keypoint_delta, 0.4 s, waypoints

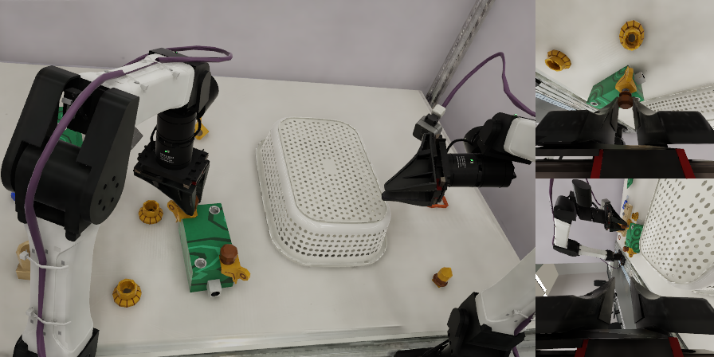R 312 543 543, -96 26 8, 27 94 22, 31. L -15 638 539, -2 100 -1, 30 2 95, 26. Camera 731, 14 71 69, 98 -19 0

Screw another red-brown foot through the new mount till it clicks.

R500500500499496499501505501 L499504502489499476515500525
